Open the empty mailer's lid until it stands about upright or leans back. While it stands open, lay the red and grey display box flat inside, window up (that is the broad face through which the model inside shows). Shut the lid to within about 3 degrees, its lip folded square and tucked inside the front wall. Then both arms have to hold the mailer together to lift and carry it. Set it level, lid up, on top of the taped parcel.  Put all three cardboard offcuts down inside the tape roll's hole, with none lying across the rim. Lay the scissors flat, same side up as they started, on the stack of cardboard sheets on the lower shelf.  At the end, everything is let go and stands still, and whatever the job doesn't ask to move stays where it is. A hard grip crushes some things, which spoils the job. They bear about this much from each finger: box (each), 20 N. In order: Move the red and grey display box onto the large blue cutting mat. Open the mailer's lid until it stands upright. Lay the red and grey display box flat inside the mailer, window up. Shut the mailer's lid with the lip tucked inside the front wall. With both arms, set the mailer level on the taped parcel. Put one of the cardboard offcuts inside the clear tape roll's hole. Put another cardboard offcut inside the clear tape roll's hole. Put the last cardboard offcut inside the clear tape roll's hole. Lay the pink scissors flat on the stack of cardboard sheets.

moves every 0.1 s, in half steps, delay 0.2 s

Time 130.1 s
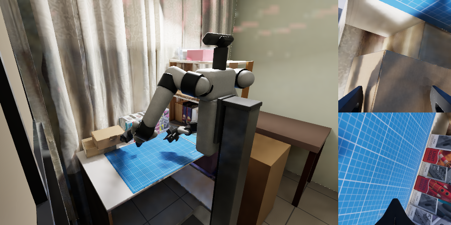C520 R488646511423560523444420523000e606584502 L414643512432557547457521412061e472577412

L464500503500498498500
L466502501
L466502501498498498500
L466502501498496500500
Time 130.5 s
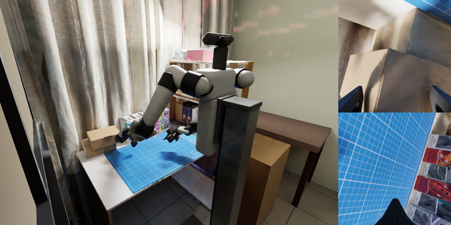C520 R488646511423560523444420523000e606584502 L406643512431557545459521411061e471576416

L464502501
L484500499
L500498496
L533490483
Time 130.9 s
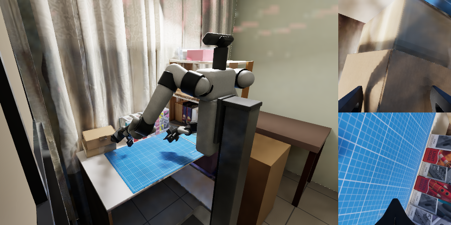C520 R488646511423560523444420523000e606584502 L399643511430557544461521410061e470575417

L553478469
L543494470e491486451
L544486450e488474437
L556458437
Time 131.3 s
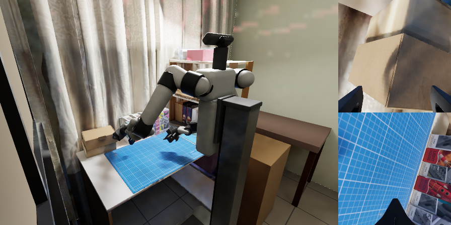C520 R488646511423560523444420523000e606584502 L406638509431556546460522411061e469573409

L553452447
L536478453
L521504470
L513510487
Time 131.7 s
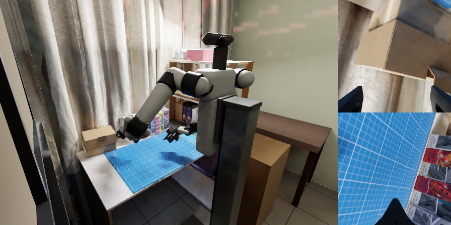C520 R488646511423560523444420523000e606584502 L415629500430556545460522411061e467567398

L504506498
L504504500
L504504500
L504504500
L504504500
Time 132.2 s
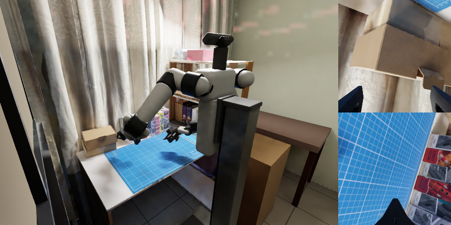C520 R488646511423560523444420523000e606584502 L415630498430557544460520411061e467566396

L504502500
L504502500
hold
hold
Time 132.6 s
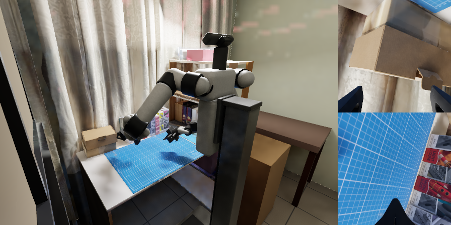C520 R488646511423560523444420523000e607583502 L416630498430557544460520410061e467566396

hold
R506506503500500496500e502498502
R532520515499502486500e513490507
R565536530499506470500e525480514
R600550543498510456500e536468519
R625552551497512448500e542458522
R648548555497516440500e545450526
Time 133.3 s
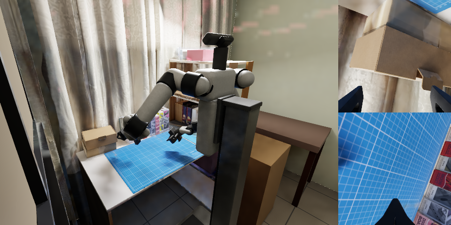C520 R502653516439576525429434526000e611579505 L416630498430557544460520410061e467566396

R664536553494518436500e547444526
R665518549494518438500e545440526
R661504546495518442500e538438525
R650496533493518446500e532442521
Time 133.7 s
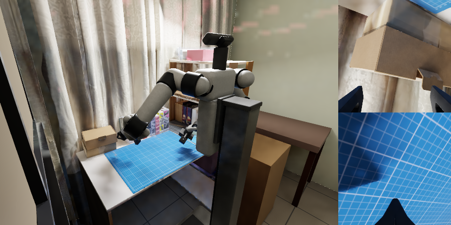C520 R530660525475593527413466537000e618570508 L416630498430557544460520410061e467566396

R625484527494516456500e526448518
R594480518497512466500e517458512
R557486511498508480500e511474507
R523492508499504492500e504490504
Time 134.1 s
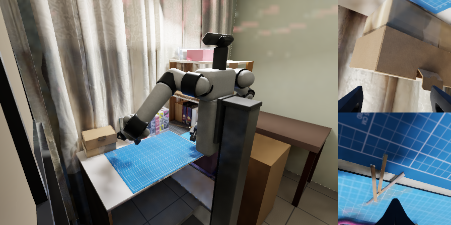C520 R556658529508597524412496547000e624561511 L416630498430557544460520410061e467566396

R504496504
hold
hold
hold
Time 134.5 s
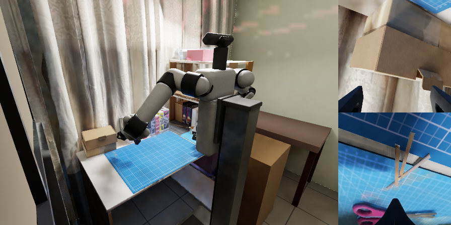C520 R558658530511597523412499548000e625559512 L416630498430557544460520410061e467566396

hold
hold
hold
hold
R495500494500506500522
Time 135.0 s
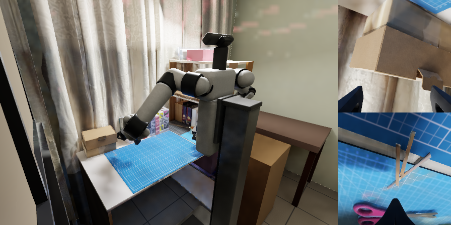C520 R559658530512597523413499548000e625559512 L416630498430557544460520410061e467566396

R489500489500510500522
R476500478500520500517
R461500469500530502500
R458506462498532502500
R465510465500530500500e461550486
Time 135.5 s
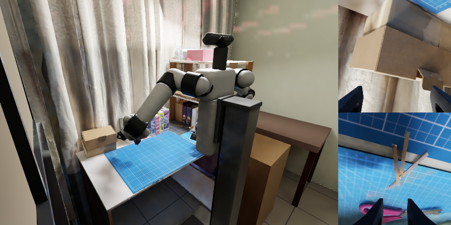C520 R556657528516596521421499561021e622564510 L416630498430557544460520410061e467566396

R478528478500518500500e467538489
R484538495
R489542511
R494544505
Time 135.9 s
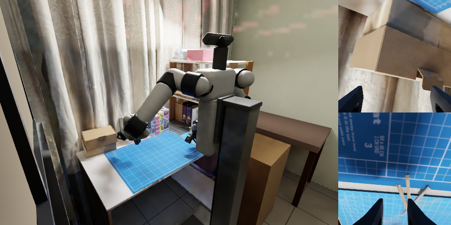C520 R552662522519597517431501572021e617573507 L416630498430557544460520410061e467566396

R495536494
R496522496
R494508503502500502492
R496508502502498502492
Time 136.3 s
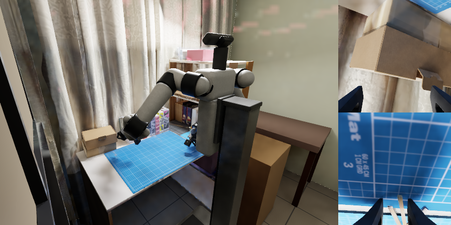C520 R552667522520596518431501572021e615576505 L416630498430557544460520410061e467566396

R498508500502498500489
R500504498500498500490
R500504500502498500493
hold
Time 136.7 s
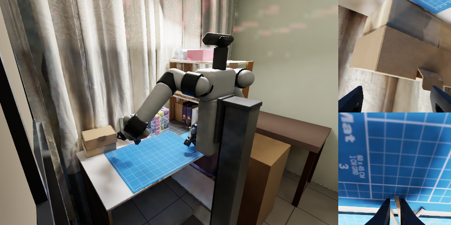C520 R551667523519596518432500573003e615577505 L416630498430557544460520410061e467566396

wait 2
R500490500
R500476500
R498446500
R499424510
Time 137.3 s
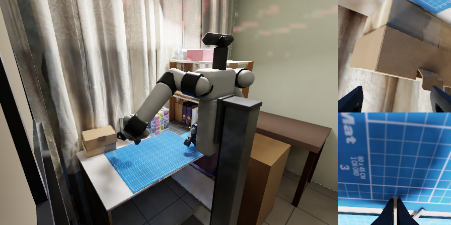C520 R551666520519597517431501573002e615575506 L416630498430557544460520410061e467566396

R497432516
R497454512
R501478506
R499490506e497486512
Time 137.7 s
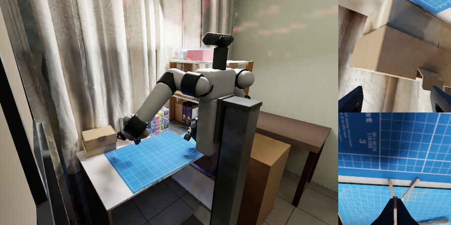C520 R551655521519597517431500573002e617570509 L416630498430557544460520410061e467566396

R499496508e497488510
R499496508
R501500508
R501500506
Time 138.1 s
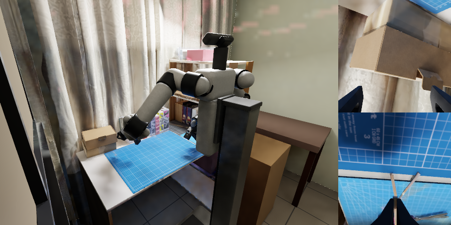C520 R550653521518597517431500572002e617569510 L416630498430557544460520410061e467566396

R501500506
R498500504
hold
hold
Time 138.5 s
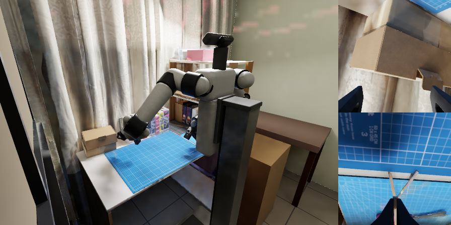C520 R550653522519597518431500572002e617568511 L416630498430557544460520410061e467566396

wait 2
R499498508502504504498
R502498518505510506498
R503496536509522511498
R504494546511528515498
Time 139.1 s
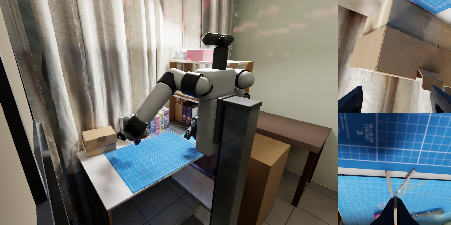C520 R550653524517596520433497574002e617569510 L416630498430557544460520410061e467566396

R506494546511530515498
R508496543511532515498
R506496544512532517498
R502496542512532517498
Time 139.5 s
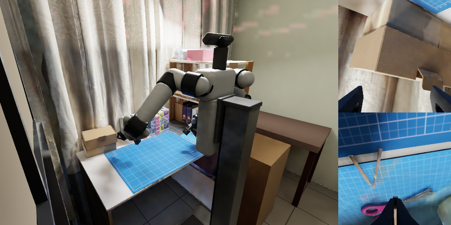C520 R552651536512595528451482585002e619571509 L416630498430557544460520410061e467566396

R502496540512532517498
R500496542512532517498
R502498542512532517498
R502500542512532517498
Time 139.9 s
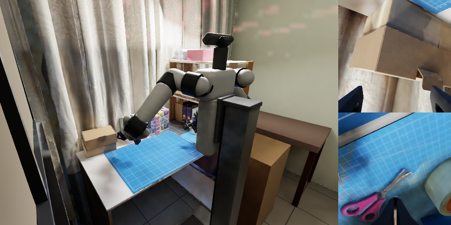C520 R553649548508593536473467591002e619576504 L416630498430557544460520410061e467566396

R506502544512532517498
R506502544512532517498
R504502544512532517498
R504502542512532517498
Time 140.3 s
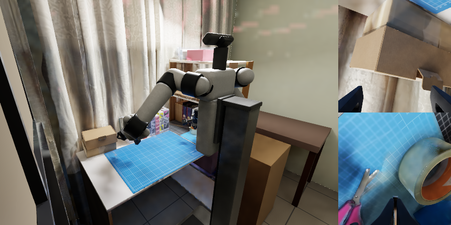C520 R553646559506589545498455589002e616584498 L416630498430557544460520410061e467566396

R506502544512532517498
R502502544512532517498
R502502544510532517498e434546454
R498500540510528517498e434540456
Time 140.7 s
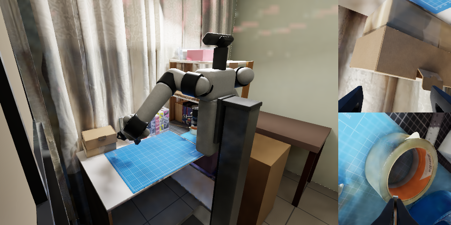C520 R554645570508584553523446581002e608592491 L416630498430557544460520410061e467566396

R498500526507520511498
R500504518505514510498
R502500522505514510498
R502498522507514507498
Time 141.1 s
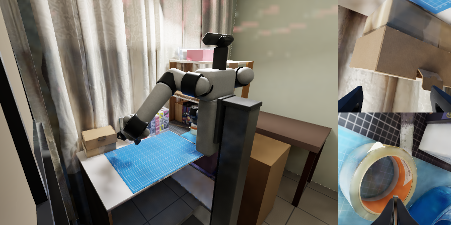C520 R554645577509582557540445573002e598597485 L416630498430557544460520410061e467566396

R497502516505510508498
R498498518505508508498
R499498514503506506498
R497500512502506504498
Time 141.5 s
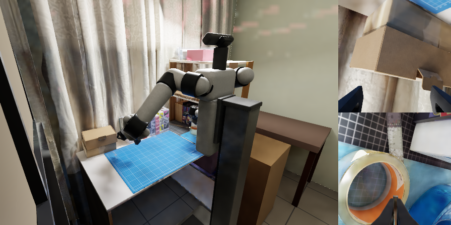C520 R555644581510579560548443567002e592599483 L416630498430557544460520410061e467566396

R499498514502508504498e469506491
R499496516503508506498e467506491
R499496510503504506498
R499500506
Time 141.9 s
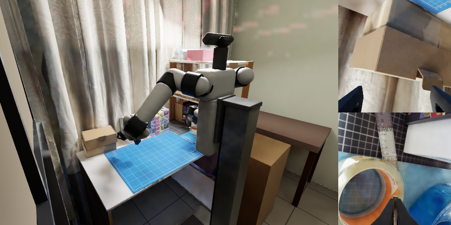C520 R555644583511579561553443563002e588600483 L416630498430557544460520410061e467566396

hold
hold
hold
hold
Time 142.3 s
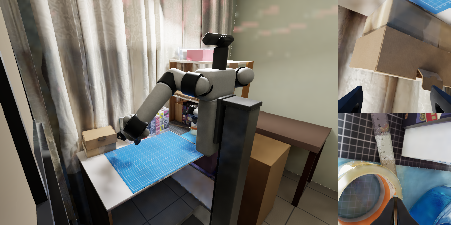C520 R554644584511578561554444563002e586600482 L416630498430557544460520410061e467566396

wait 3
R502510500
R502516500
R500532500
R498540498
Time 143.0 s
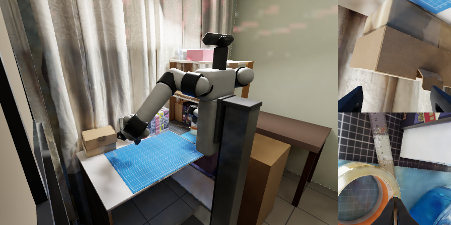C520 R555645585510578562554443563002e585600482 L416630498430557544460520410061e467566396

R500534496
R500526496
R502524500
R502524498
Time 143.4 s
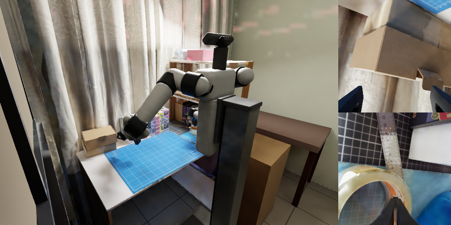C520 R555651585510578562554443563002e583601481 L416630498430557544460520410061e467566396

R500518498
R500514500
R498512500
R500510500
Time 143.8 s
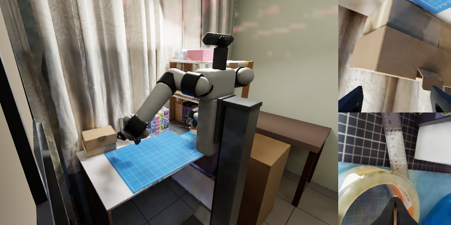C520 R555655585510578561554444563002e581601480 L416630498430557544460520410061e467566396

R500512500
R500512500
R500508500500500500514
R498500500500500500512
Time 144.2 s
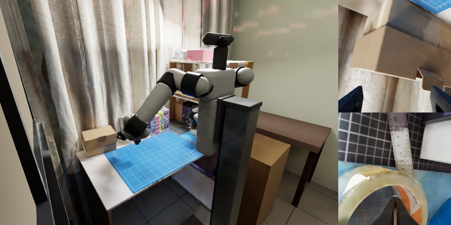C520 R555658585511578561553444563002e581601480 L416630498430557544460520410061e467566396

R498498500500500500509
hold
hold
hold
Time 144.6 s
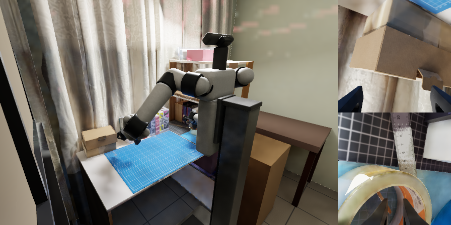C520 R555658585511578561553444563013e580601480 L416630498430557544460520410061e467566396

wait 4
R500486498
R499474494
R497454484
R502448476498496496500
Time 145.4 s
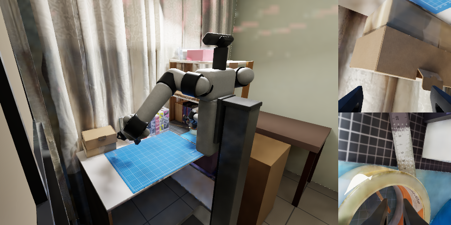C520 R554655585510578562555444562013e582601480 L416630498430557544460520410061e467566396

R507468463493486491500
R510488459491478487500
R514506451488472483500
R511512449488468481500
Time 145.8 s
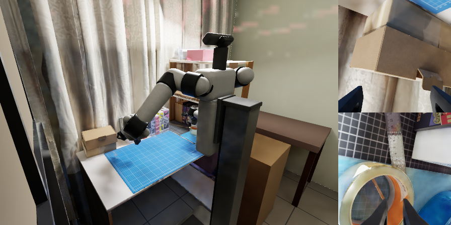C520 R552646579507580560547444569013e590600480 L416630498430557544460520410061e467566396

R511514449488466481500
R511514449488466481500
R509514449488466481500
R505514449488464481500
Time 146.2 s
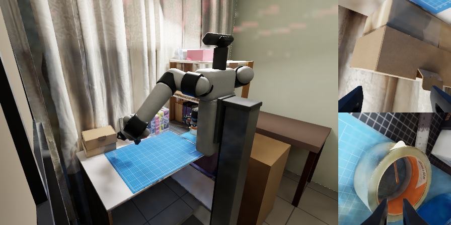C520 R554648570504584555523446581013e604597482 L416630498430557544460520410061e467566396

R507512449488464481500
R507512449486466481500
R505512449486466481500
R505512449488464481500
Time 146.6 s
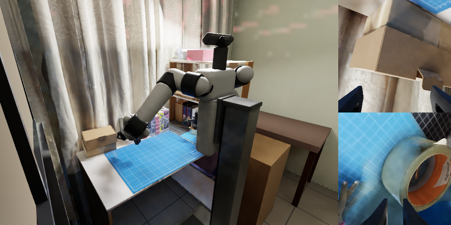C520 R554650560502588548497452588013e615591485 L416630498430557544460520410061e467566396

R505512447488464481505
R507514447486464481505
R507512449486464481500
R507510449488466481500
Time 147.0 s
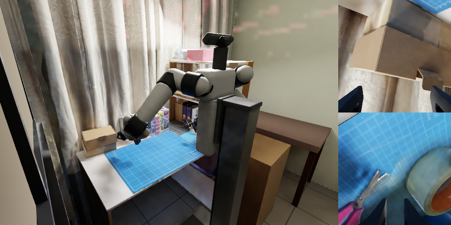C520 R554652551502591541470461587018e623584490 L416630498430557544460520410061e467566396

R505512447488466481500
R503510449488466483500
R504508451488464483500e513460537
R504506453488464483500e508458539
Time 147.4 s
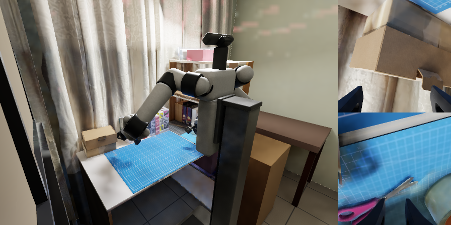C520 R554654541504594534446474580018e627578494 L416630498430557544460520410061e467566396

R504504459488466483500
R501502466491470485500
R502502474493478489500
R502500480495482492500
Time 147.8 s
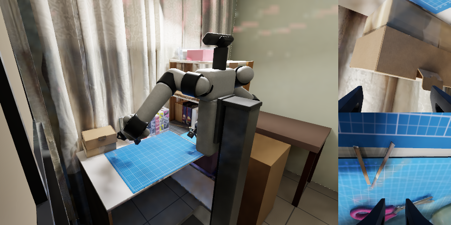C520 R555656532508596527426487566018e628572499 L416630498430557544460520410061e467566396

R500500480495484492500
R500502478495484492500e492482523
R500500482495486492500e490480525
R504498498499490494500
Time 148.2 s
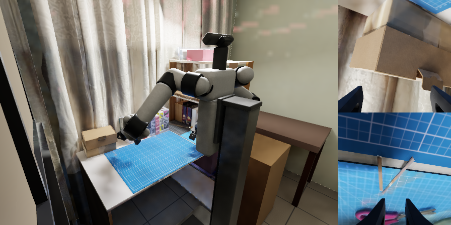C520 R554657526509597523419494558018e628570502 L416630498430557544460520410061e467566396

R504500498499490494500
R507506483495488492500
R507506485495490492500
R506504495500494496500e493488513
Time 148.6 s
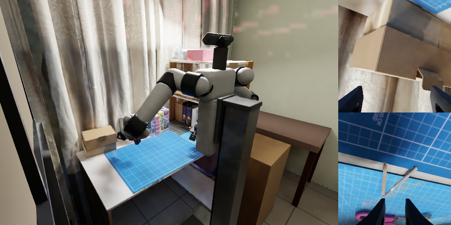C520 R554657524511597523415497552018e627568504 L416630498430557544460520410061e467566396

R506502499e495490512
R505500506
R503498508
R503500506
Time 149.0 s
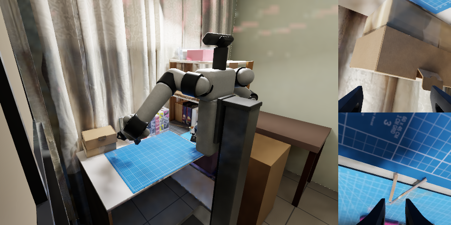C520 R555657522512597522413500549018e627567505 L416630498430557544460520410061e467566396

R503500506
R502500504
hold
hold
hold
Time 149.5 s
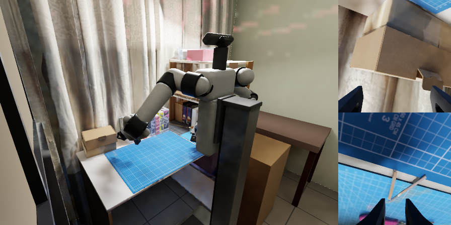C520 R555657523512597522413500549018e627567505 L416630498430557544460520410061e467566396

R502510504500506500500
R507518507500510500500
R513536509498518500500
R511548507498524500500
R510548497496518500500
R501536488496508500500e487518493
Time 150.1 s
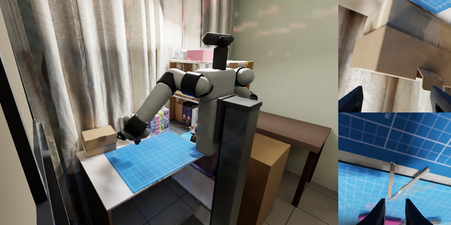C520 R558662529516596524419499559018e626569505 L416630498430557544460520410061e467566396

R497522488e490508499
R497516490
R493508495498500502492
R493506495498500502492
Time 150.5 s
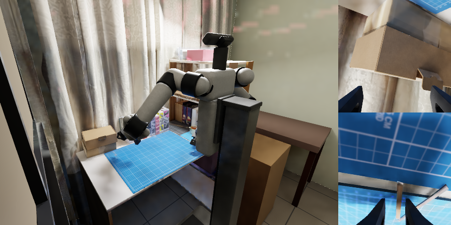C520 R559667527517596522421500562017e624572503 L416630498430557544460520410061e467566396

R493508493498500502490
R495502490496498502493
R497502490496498502494
R495502490
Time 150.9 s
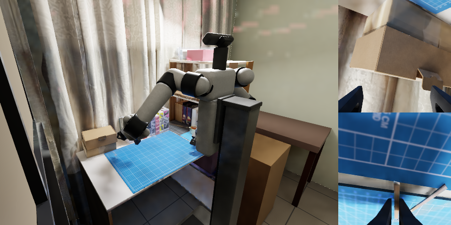C520 R559667528517596521422500562003e624573503 L416630498430557544460520410061e467566396

R493502491
R493502493
R493488493
R495474492
R493446489
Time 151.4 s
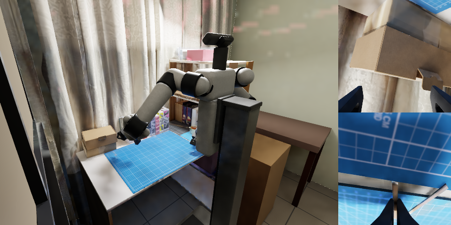C520 R559667527517596521422500562003e624571504 L416630498430557544460520410061e467566396

R501428492
R499438494
R501458494
R503482488e495478516
